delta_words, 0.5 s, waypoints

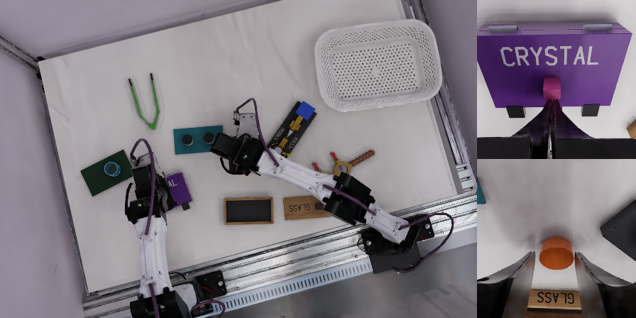R 25 1300 97, -2 99 17, 100 0 8, 37. L -203 1262 -5, -7 98 21, 93 -1 36, 0. Camera 1322, 0 100 9, 100 0 0

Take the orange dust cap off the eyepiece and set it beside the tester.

R left 4 up 12 near 3 tipaway 1 tipleft 1 open 18 L left 1 up 30 near 9 tipaway 9 tipleft 2 open 15
